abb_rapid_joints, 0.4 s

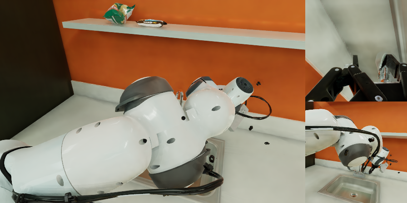R joints -63 67 50 -75 -19 139 -103, 743 -315 194, 45 31 -84, -87 37 -33, 50. Camera -86 -334 786, 80 29 -53, 34 -94 0
MoveAbsJ [-63.1,67.0,49.8,-74.9,-18.7,139.4,-103.1], vmax, fine, tool0;
g_MoveTo 50.4;

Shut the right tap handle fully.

MoveAbsJ [-61.0,67.7,48.7,-72.2,-19.8,138.6,-102.9], vmax, fine, tool0;
g_MoveTo 49.9;
